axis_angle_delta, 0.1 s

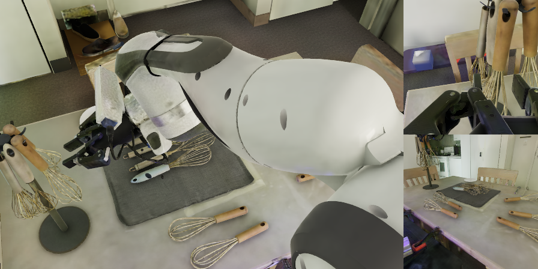R 474 293 366, 12 88 -46, 98 -16 -6, 40. Camera -28 204 958, 59 -24 -77, -37 -93 0

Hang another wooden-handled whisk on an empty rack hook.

position: -1.2 -3.0 -0.5; rotation: -0.29 0.11 0.95 14.7; gripper: 4.1
